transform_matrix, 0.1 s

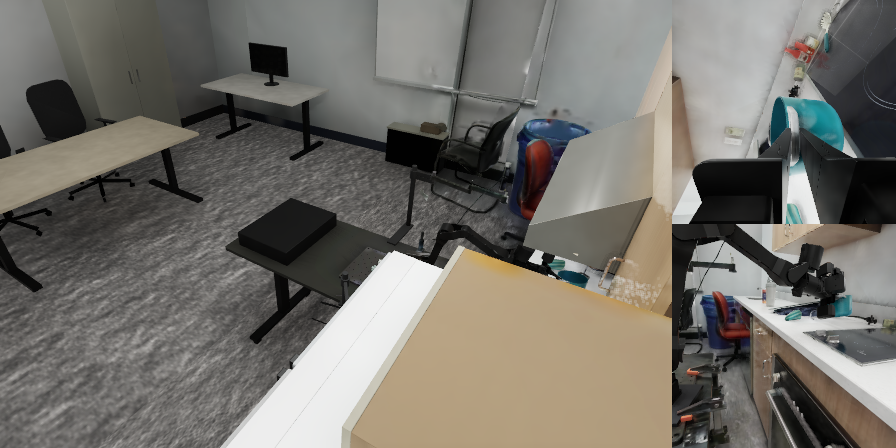R 497 254 340, 81 54 -21, 2 -39 -92, 6. Camera 915 -1301 1473, -64 54 -55, 64 77 0
matrix: 0.583 0.016 0.813 0.497 -0.746 -0.386 0.542 0.254 0.323 -0.922 -0.213 0.340; gripper: 0.006

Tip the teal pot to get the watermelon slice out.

matrix: 0.559 -0.119 0.821 0.515 -0.818 -0.246 0.521 0.203 0.140 -0.962 -0.235 0.330; gripper: 0.000
